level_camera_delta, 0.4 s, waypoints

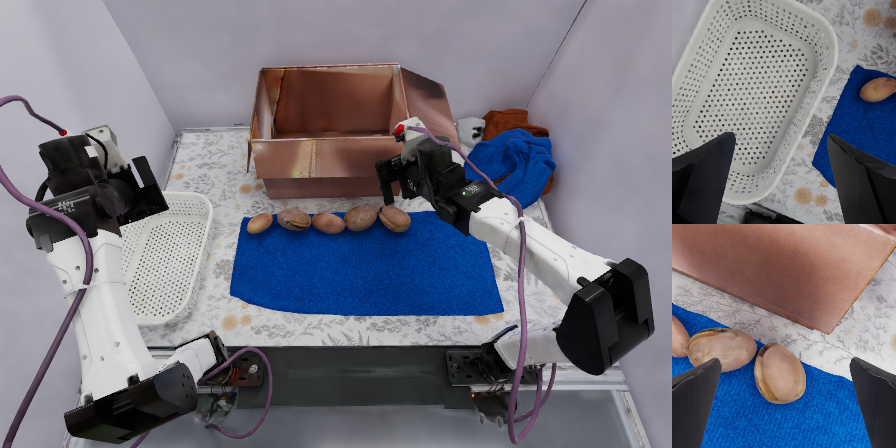R 134 642 510, -31 49 81, 91 -9 41, 92. L -389 549 374, -29 68 68, 92 0 39, 69. Camera 852, -2 86 51, 100 2 0

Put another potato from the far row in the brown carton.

R519588474499488499501 L500500500500500500501
